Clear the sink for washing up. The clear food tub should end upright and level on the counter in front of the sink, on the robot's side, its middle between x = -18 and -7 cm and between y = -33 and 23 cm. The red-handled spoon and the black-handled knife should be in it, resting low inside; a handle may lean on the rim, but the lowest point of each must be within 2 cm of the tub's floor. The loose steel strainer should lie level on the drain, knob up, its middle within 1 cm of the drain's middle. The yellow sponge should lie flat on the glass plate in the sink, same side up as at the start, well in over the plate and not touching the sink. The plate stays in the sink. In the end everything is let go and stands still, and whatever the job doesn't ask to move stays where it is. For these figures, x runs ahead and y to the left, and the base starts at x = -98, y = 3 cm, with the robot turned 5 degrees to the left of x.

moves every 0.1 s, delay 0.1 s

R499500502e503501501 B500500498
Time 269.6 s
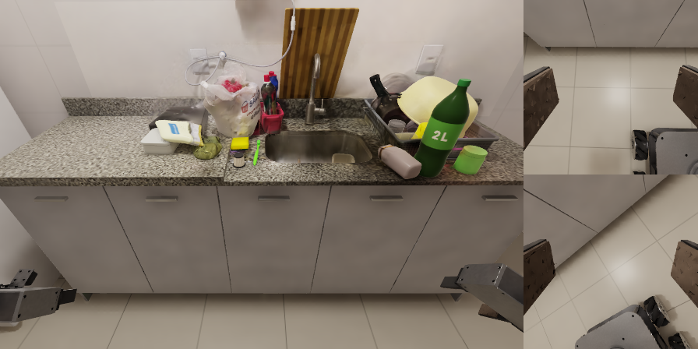C536 R613636324499583555578535448078e588619208 L388634322495583556600503504078e394617202 E500536

R495501506500498501500e511504504 L502499500
R492501511501495501500e523508507 L502499500
R490501516501494501500e535510511
R490501520500493501500e546512519
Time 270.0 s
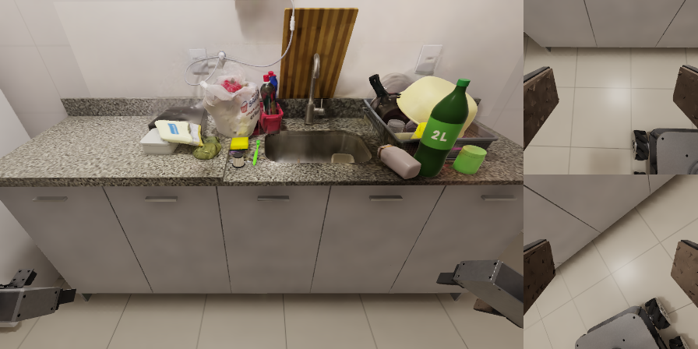C536 R611636328496582556580537453078e598621211 L388634322495583556600503504078e394617202 E500536

R490501522499492500500e555512526
R493501524499492499500e562508531
R496501525498492497500e567503536
R502500525497493496500e569497543
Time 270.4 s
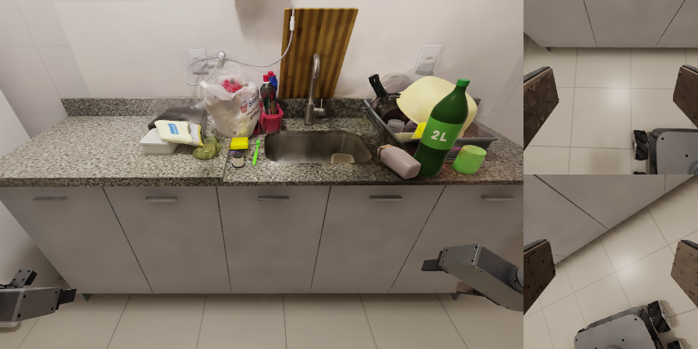C536 R608637337490583554584536460078e619624221 L388634322495583556600503504078e394617201 E500536

R510498526496494494500e570489547
R518497525496496492500e569481550
R525494526496499491500e565472549
R532490526496502490500e560465549
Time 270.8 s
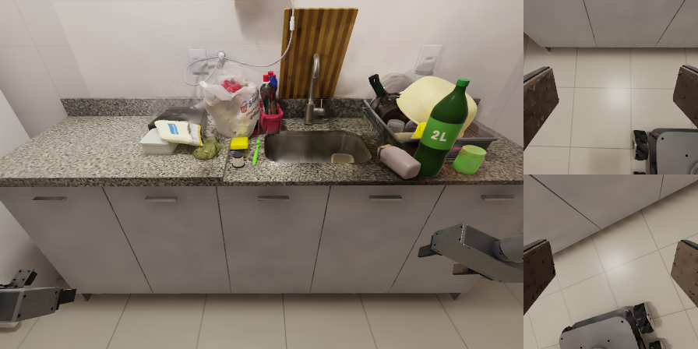C536 R613636347494587549589526464078e648618240 L388634322495583556600503504078e394617201 E500536

R538484525497504489500e554459546
R542480524497505489500e547456541
R543477522498507490500e539455535
R542474520500508490500e533455529
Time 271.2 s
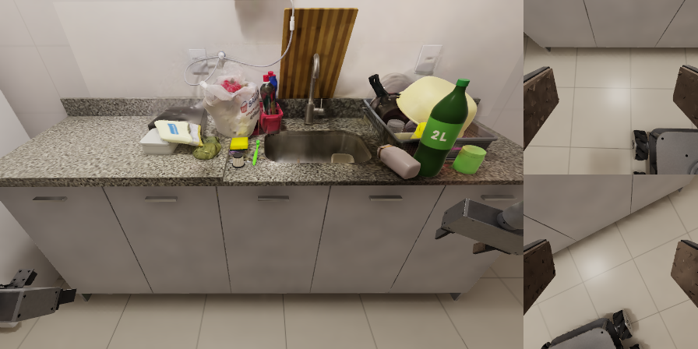C536 R629629357511589544589511456078e670601259 L388634322495583556600503504078e394617201 E500536

R538475516500508491500e525459522
R532477513500507493500e519466517
R523482509501505496500e512475511
R514489505501503497500e507486505
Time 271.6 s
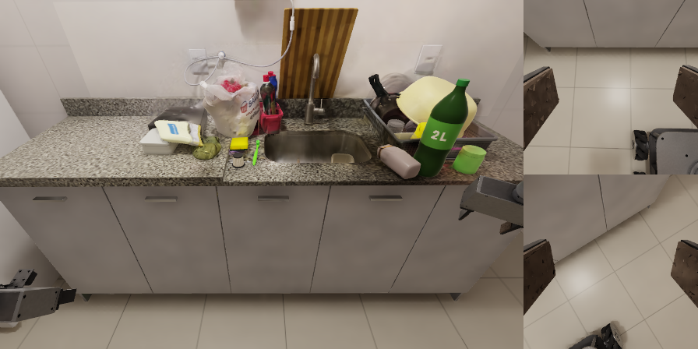C536 R645618364526587542584501446078e681585268 L388634322495583556600503504078e394617201 E500536

R505497502e502495503
hold
hold
hold
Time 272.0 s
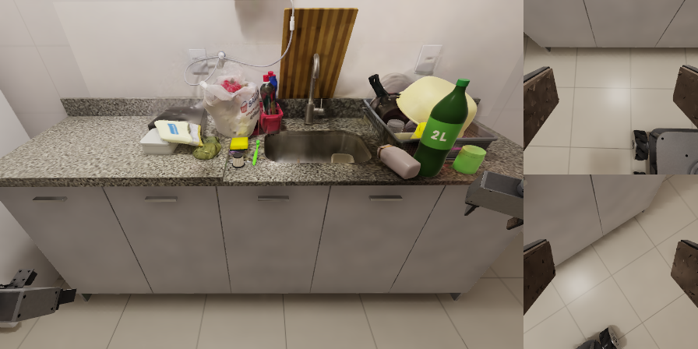C536 R646617364528586542584500445078e682582269 L388634322495583556600503504078e394617202 E500536

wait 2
B505500505
B510501511
B515501515
B518501517
B518501519
B518502519
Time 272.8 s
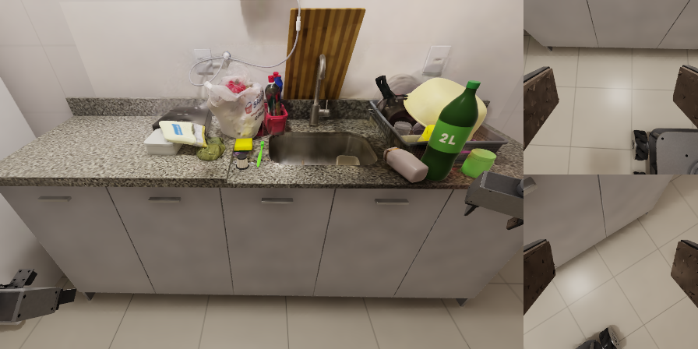C535 R642616363528586542583500445078e677581267 L384633323496583556600503503078e389616202 E500536

B518502519
B518502519
B518502519
B518502519
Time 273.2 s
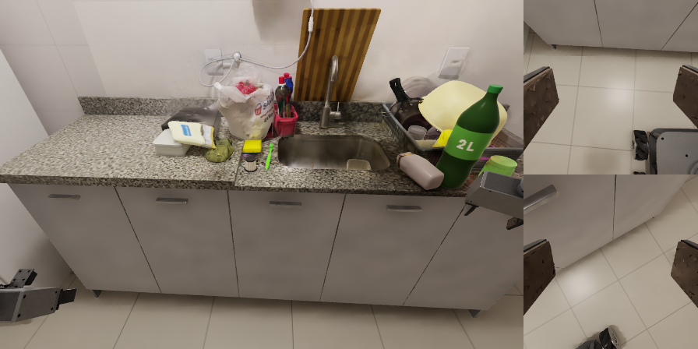C536 R641616366527586542584500445078e677581271 L383633323495583556600503504078e390617202 E500536

B518502519
B517502519
B517502519
B517502519
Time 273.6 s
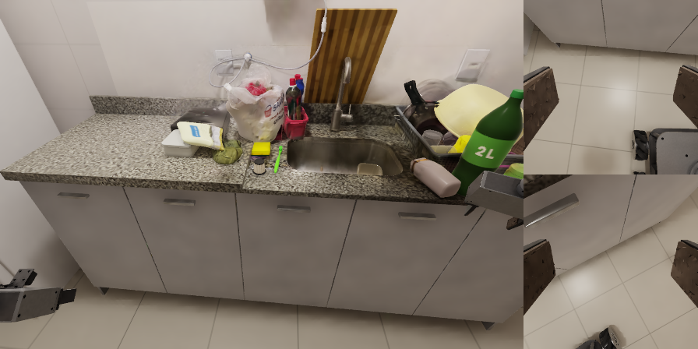C536 R643617365528586542584500445078e679582270 L385634323495583556600503504078e391618202 E500536

B518502519
B518502520
B518502520
B518502520
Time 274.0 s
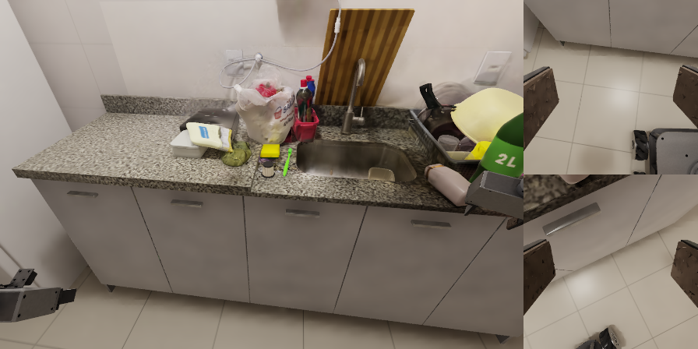C535 R645617365527586542584500446078e681582269 L387633321495583556600503504078e394617200 E500536

B518501519
B518501519
B518501519
B518502519
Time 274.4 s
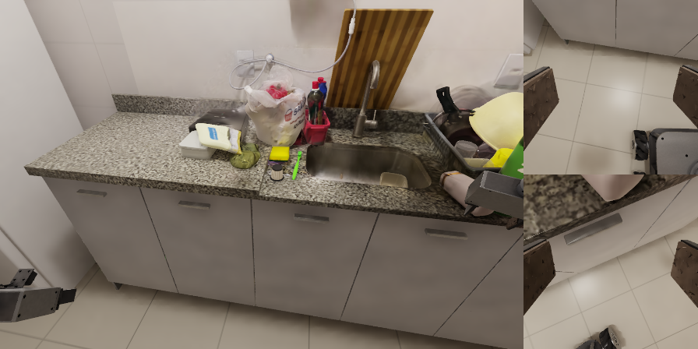C535 R643615366527586543584500446078e679580270 L385631321495583556600503505078e392615201 E500536

B518502519
B518502519
B518502519
B518502519
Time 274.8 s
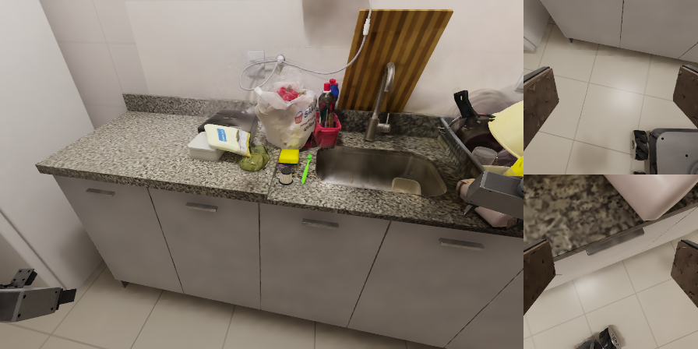C535 R644615367527586542584500446078e681580272 L386632323495583556600503504078e393615202 E500536

B518502519
B518502519
B518502519
B518502520
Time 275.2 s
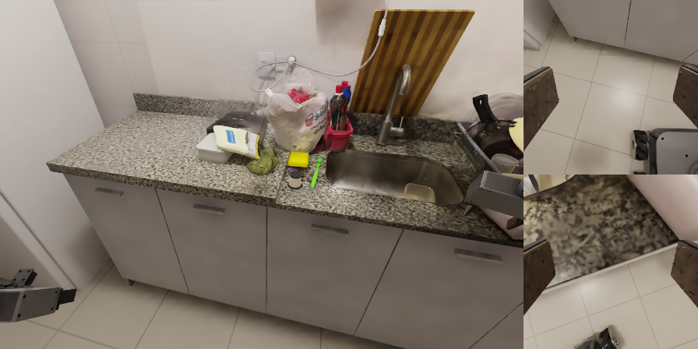C536 R637615368527586543584500446078e674580273 L379632323495583556600503505078e386616203 E500536

B518502520
B518502519
B518501519
B518501519
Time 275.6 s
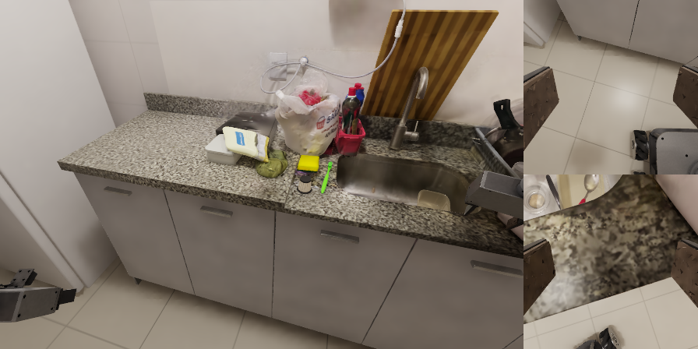C535 R643615366528586542583500445078e679580270 L385631324495583556600503504078e391615203 E500536

B518501519
B518502519
B518502519
B518502519
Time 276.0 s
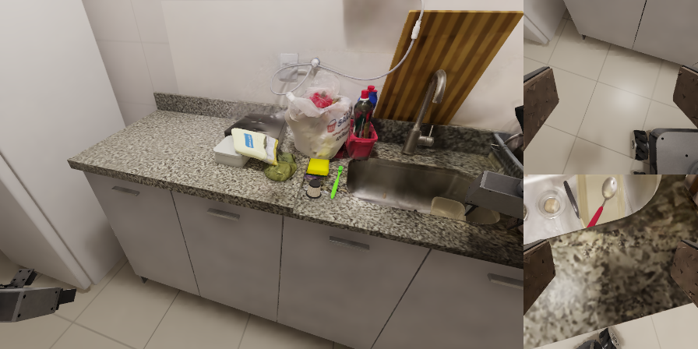C534 R641608369528586542583500445078e676573274 L382624328495583556600503503078e388608207 E500536

B518502520
B518502519
B518502519
B518502520
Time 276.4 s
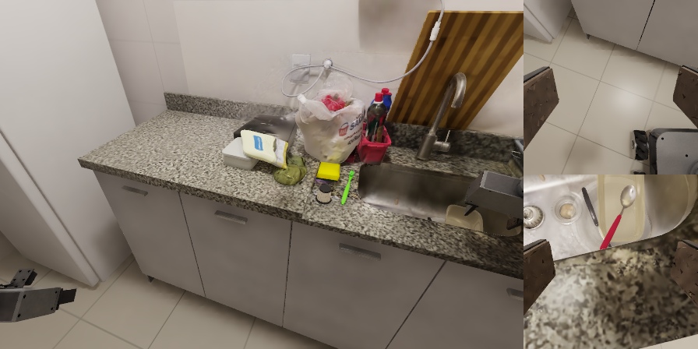C536 R645615364528586542583500445078e681580268 L387632323495583556600503503078e393616202 E500536

B518501519
B518501519
B518501519
B518502519
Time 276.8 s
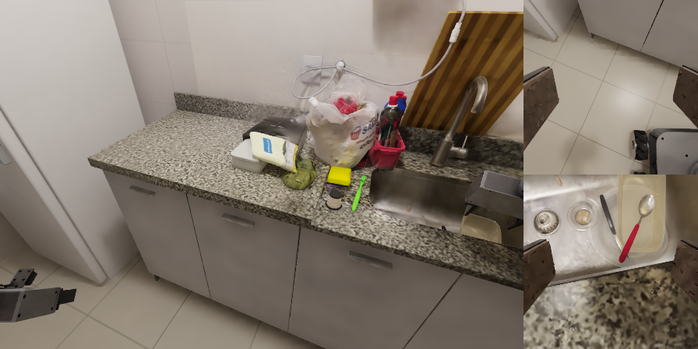C535 R643615366528586542583500445078e679580270 L385632325495583556600503503078e390616204 E500536

B518502519
B518502519
B518502520
B518502520
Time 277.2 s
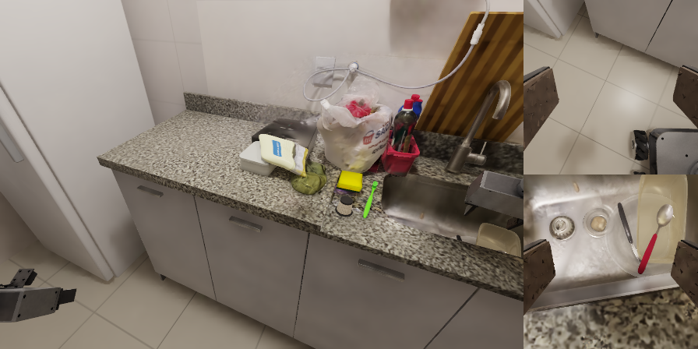C535 R639616364528586542584500445078e675581268 L381632322495583556600503504078e387616201 E500536

B518502519
B518501519
B518501519
B519501519
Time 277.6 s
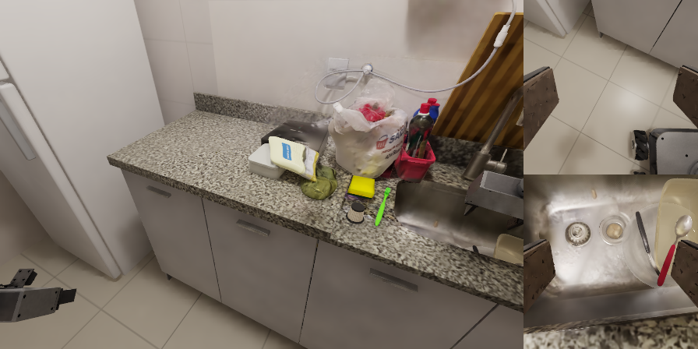C536 R644616364528586542583500445078e679581268 L385632323496583556600503503078e390616203 E500536

B514501514
B509501509
B504501505
hold
